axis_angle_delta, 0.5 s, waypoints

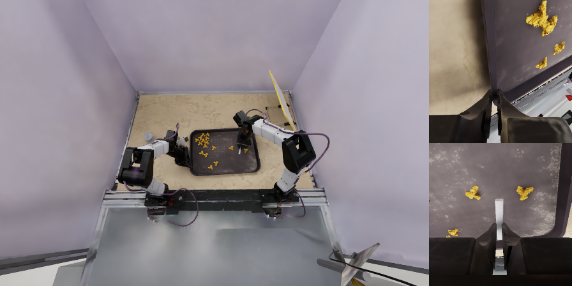R 272 -122 73, 16 2 -99, -24 -97 -6, 8. L 187 176 23, 1 -52 -85, 3 -85 52, 8. Camera -153 43 962, 45 -1 -89, -3 -100 0

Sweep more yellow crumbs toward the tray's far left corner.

right position: -2.6 -6.3 -2.9; rotation: -0.52 0.03 -0.85 8.7; gripper: 0.0
left position: 0.0 0.0 0.0; gripper: 0.0
